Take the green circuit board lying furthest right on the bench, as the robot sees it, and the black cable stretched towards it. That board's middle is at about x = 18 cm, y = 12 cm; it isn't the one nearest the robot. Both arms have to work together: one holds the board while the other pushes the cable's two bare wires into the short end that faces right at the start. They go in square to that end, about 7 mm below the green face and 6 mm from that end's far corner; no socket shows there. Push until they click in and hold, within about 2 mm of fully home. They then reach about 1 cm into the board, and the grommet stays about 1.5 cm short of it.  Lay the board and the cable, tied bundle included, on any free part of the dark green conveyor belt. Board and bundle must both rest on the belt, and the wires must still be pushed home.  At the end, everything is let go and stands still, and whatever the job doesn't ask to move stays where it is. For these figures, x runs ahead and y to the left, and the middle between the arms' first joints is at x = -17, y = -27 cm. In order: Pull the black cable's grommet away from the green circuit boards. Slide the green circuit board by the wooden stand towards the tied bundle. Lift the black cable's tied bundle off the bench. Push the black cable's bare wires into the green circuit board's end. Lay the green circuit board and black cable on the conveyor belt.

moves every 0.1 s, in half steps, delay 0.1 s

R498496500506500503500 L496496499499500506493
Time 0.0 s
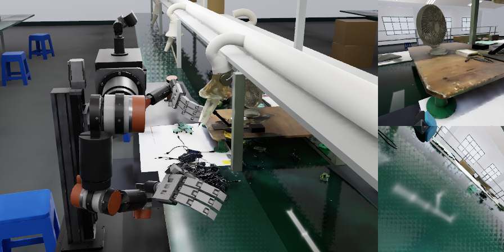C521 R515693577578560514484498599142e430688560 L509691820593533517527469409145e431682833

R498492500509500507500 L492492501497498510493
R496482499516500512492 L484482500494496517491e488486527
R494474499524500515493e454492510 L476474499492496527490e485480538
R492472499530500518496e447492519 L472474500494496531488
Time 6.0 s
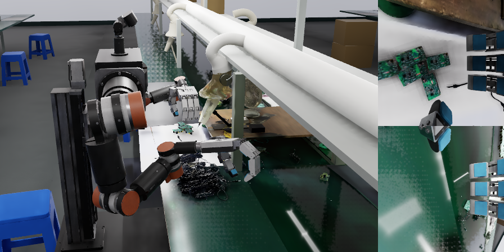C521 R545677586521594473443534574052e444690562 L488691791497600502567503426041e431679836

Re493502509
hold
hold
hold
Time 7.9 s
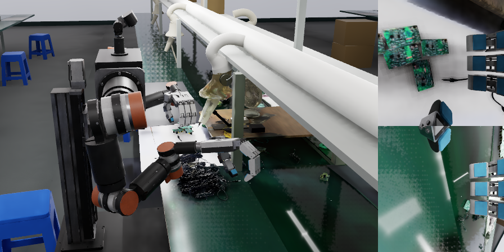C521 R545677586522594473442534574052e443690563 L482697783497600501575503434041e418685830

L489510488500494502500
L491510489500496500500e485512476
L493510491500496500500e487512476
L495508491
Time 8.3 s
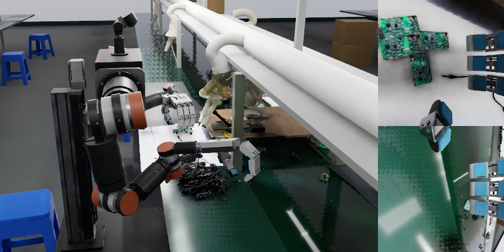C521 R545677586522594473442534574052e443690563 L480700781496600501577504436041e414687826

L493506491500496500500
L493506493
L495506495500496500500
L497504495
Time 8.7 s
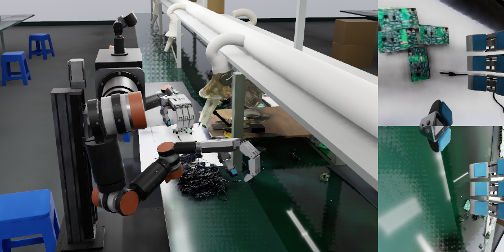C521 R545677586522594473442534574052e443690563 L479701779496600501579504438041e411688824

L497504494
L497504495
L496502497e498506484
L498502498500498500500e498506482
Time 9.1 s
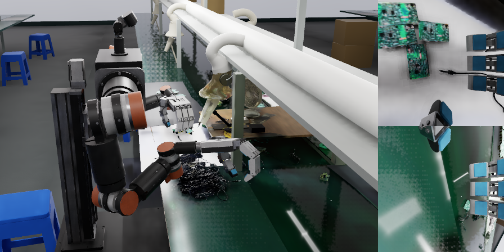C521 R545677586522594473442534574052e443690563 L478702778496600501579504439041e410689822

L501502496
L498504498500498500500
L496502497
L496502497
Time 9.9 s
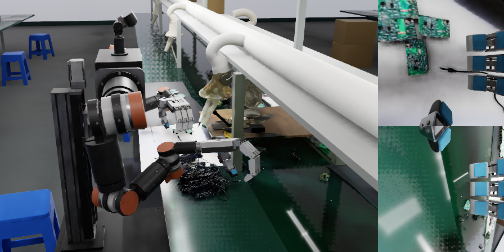C521 R545677586522594473442534574052e443690563 L477703777496600501581504441041e408690819

L496502497e497506481
L498502498
L498502498500498500500
L498502498
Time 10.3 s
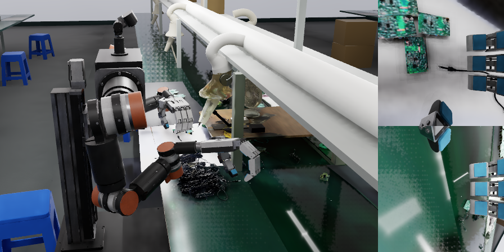C521 R545677586522594473442534574052e443690563 L477703776496600501581504442041e408691817

hold
hold
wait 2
L500506500
L502510502500502500500
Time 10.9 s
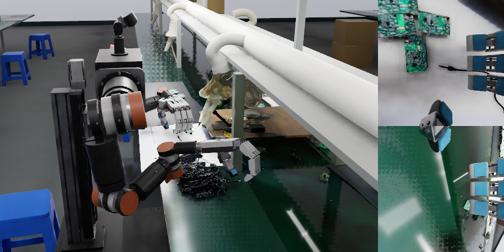C521 R545677586522594473442534574052e443690563 L477704776496600501582504442041e407691816

L500508502
L500506502
L500508500500502500500
L500508500
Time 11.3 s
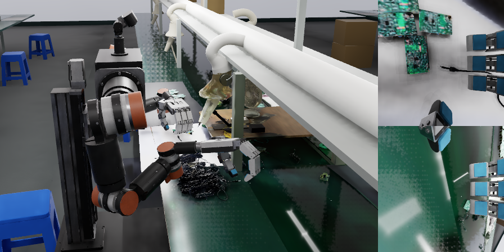C521 R545677586522594473442534574052e443690563 L477705776496600501581503442041e407691816

L500506502500502500500
L500506502
L502506500500502500500e510504489
L502506500e510504487
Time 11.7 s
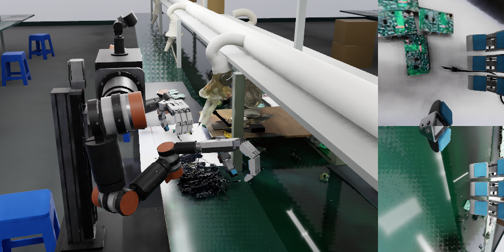C521 R545677586522594473442534574052e443690563 L477707776496600501580504440041e408691816

L502504500
L500504502500502500500
L500504502
L500504500
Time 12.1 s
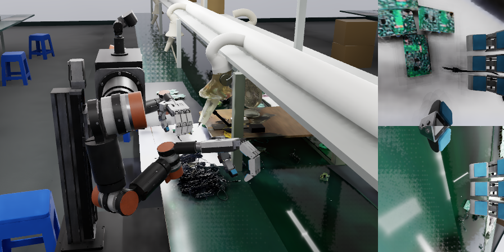C521 R545677586522594473442534574052e443690563 L477708777496600501579503439041e409691815

L500504500
L500504500
L500504500500502500500
L500504500
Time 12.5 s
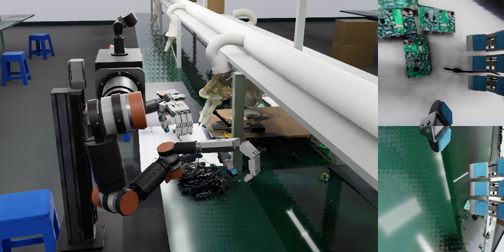C521 R545677586522594473442534574052e443690563 L477709777496600501579503439041e409691815

L500504502
L500506502e507502491
Le510504489
hold
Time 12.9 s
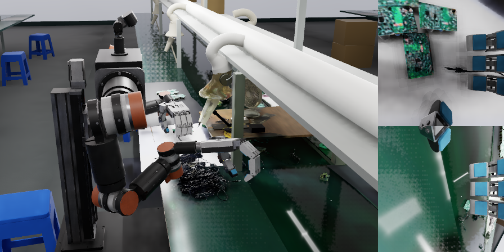C521 R545677586522594473442534574052e443690563 L477710777496600501579504438041e409692814

hold
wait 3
L500502500
hold
L500502500
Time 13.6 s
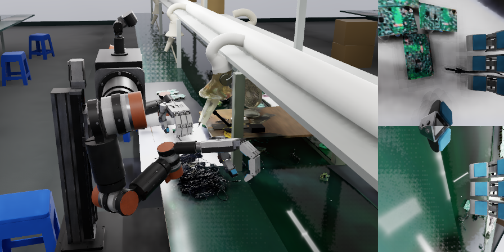C521 R545677586522594473442534574052e443690563 L477710777496600501579503439041e410692813

L500504500
L500504500
L500504500
hold
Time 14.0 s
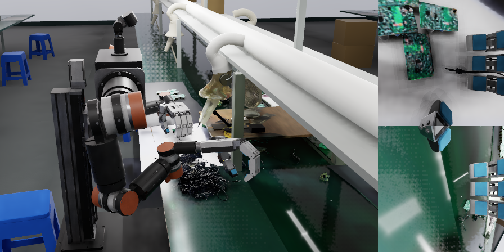C521 R545677586522594473442534574052e443690563 L477711777496600501579503439041e410692813

L500504498
L500504498
L500504500
hold
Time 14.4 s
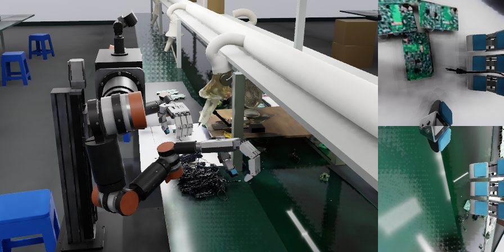C521 R545677586522594473442534574052e443690563 L477711777496600501579503439041e410692813

L498504500e508502489
L498504500e508502489
L500500500
L500500500
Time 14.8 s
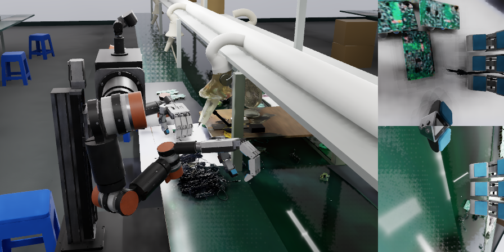C521 R545677586522594473442534574052e443690563 L477712777496600501579503438041e410692812

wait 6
L500498502
L499498504
L499498508
L498498512
L496500516
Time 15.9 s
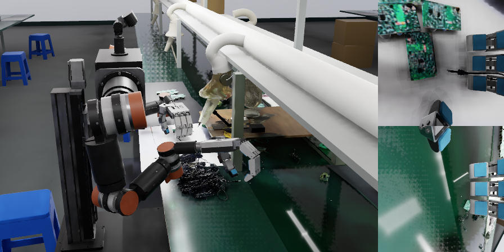C521 R545677586522594473442534574052e443690563 L477712778496600501579503438041e410692812

L494500517
L494500511
L500500500
L500500500
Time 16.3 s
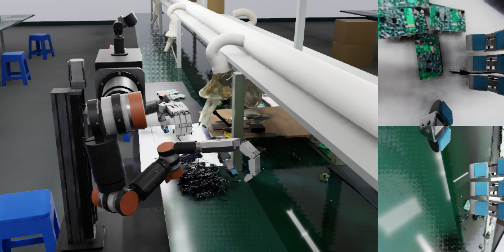C521 R545677586522594473442534574052e443690563 L476711780496600501579503438041e410692814

hold
hold
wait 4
L498500498
L496502497
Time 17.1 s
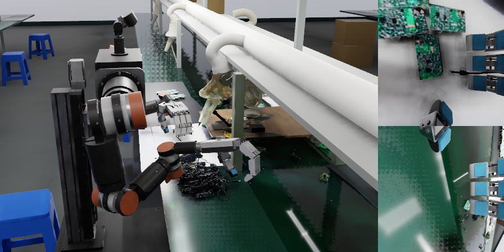C521 R545677586522594473442534574052e443690563 L476711780496600501579503439040e410692814

L498502500
L498502502
L495502505
L495502507
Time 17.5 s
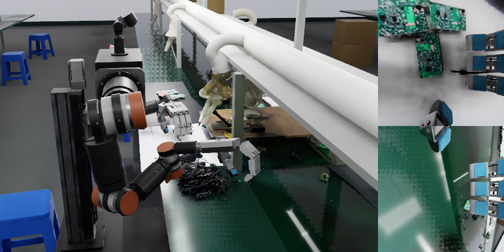C521 R545677586522594473442534574052e443690563 L475711780497600501579503438041e409692814

L491500509
L484500510
L500500500
L500500500
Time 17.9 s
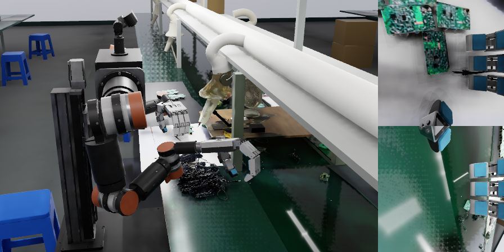C521 R545677586522594473442534574052e443690563 L474711782497600501579503439042e408692815

L495500503
hold
hold
hold
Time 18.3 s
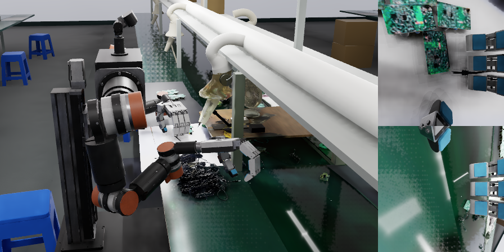C521 R545677586522594473442534574052e443690563 L474711782497600501579503439041e408692815

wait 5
L500500498
hold
L501502496500500500495
L501502494500500500495
L501500496
L501500496500500500495
L501502496500500500494
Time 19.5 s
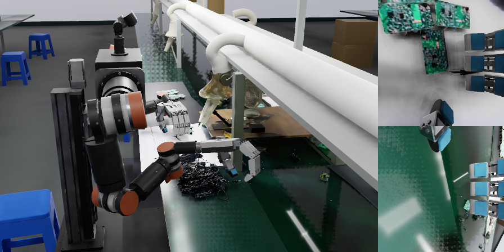C521 R545677586522594473442534574052e443690563 L474711781496600501579503439034e408692814

L501502496
L501502494
L501502496e506504487
L501500496500500500495e506504487
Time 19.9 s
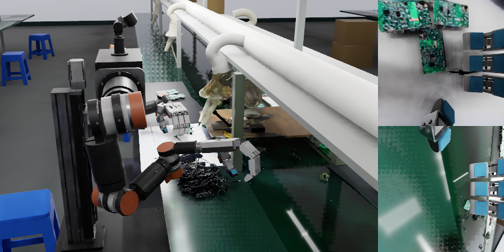C521 R545677586522594473442534574052e443690563 L474712780496600501579503439028e408692814

L503500494500500500495
L501502494
L501502496
L501500496
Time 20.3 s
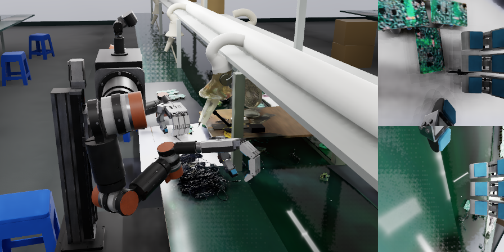C521 R545677586522594473442534574052e443690563 L474712779496600501579504438022e409692812

L501500496
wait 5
L500498500
L502496500
L502494502
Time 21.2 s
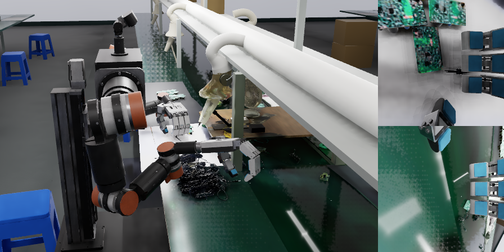C521 R545677586522594473442534574052e443690563 L474712779496600501579504438022e409692811

L499494504500500500510
L499496504500500500510
L499496504500500500510
L497496504500500500507
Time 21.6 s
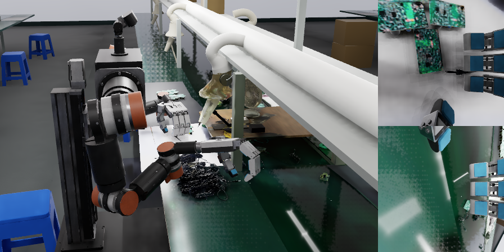C521 R545677586522594473442534574052e443690563 L474711779496600501579504438030e409692812

L500498502500500500506
L500500502e505502491
Le506502489
hold
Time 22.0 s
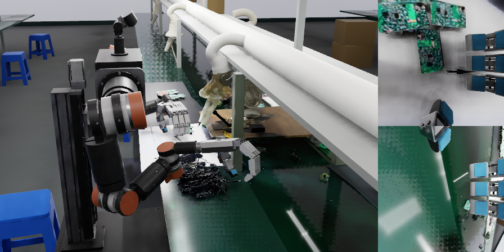C521 R545677586522594473442534574052e443690563 L474710780496600501579504438038e410692811

hold
hold
hold
hold
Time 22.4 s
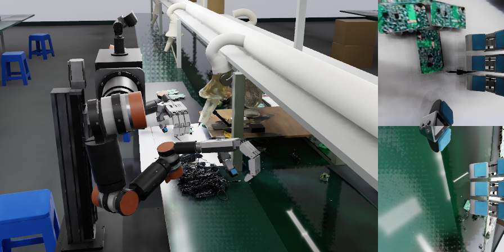C521 R545677586522594473442534574052e443690563 L474710780496600501579504438038e410692811

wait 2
L500502500
L502502500
L502502500
L500504500
hold
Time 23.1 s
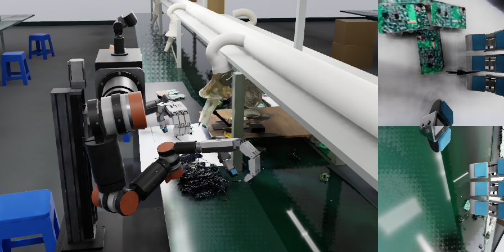C521 R545677586522594473442534574052e443690563 L474711780496600501579504438038e410693811

L500504500
hold
L500504500
hold
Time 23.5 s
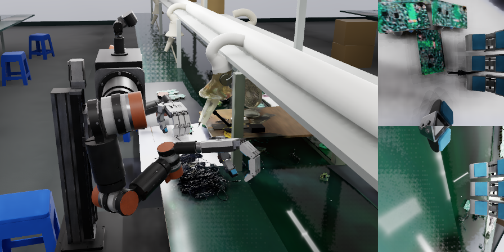C521 R545677586522594473442534574052e443690563 L474711780496600501579504438038e410693811

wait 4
L500498500
L500496500
hold
hold
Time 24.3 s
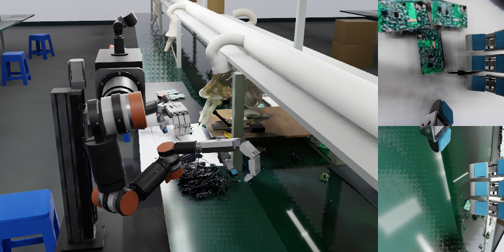C521 R545677586522594473442534574052e443690563 L474711780496600501579504438038e410693811

hold
hold
hold
L500502500
hold
hold
hold
L500502500
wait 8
L498500500
hold
L498500500
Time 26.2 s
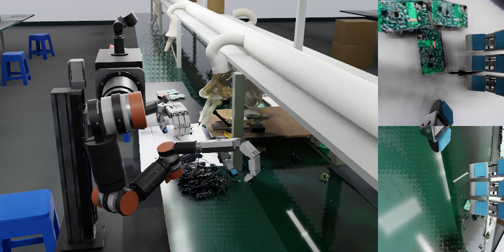C521 R545677586522594473442534574052e443690563 L474712780496600501579504438038e410693811

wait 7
L500500502
hold
L499500504
hold
hold
hold
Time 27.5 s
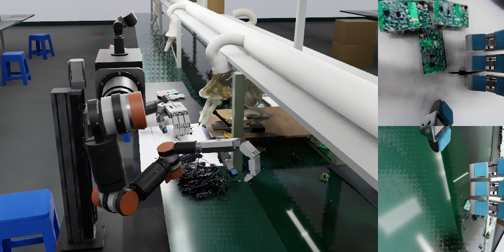C521 R545677586522594473442534574052e443690563 L474712781496600501579503438039e409692811

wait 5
L500498502
hold
L500496500
L500496500
L500496502
L499496504
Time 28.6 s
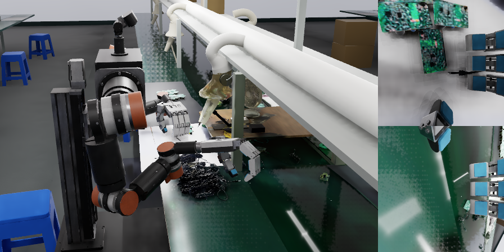C521 R545677586522594473442534574052e443690563 L474711781496600501579504438039e410692811

L497498504
L497498504
hold
Le505502491
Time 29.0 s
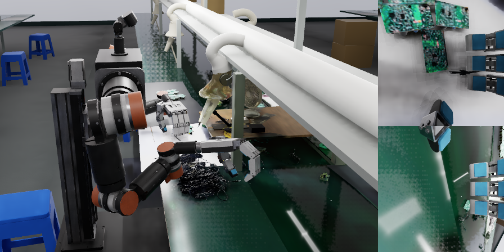C521 R545677586522594473442534574052e443690563 L473710781496600501579504438039e409692812

Le505502491
hold
hold
hold
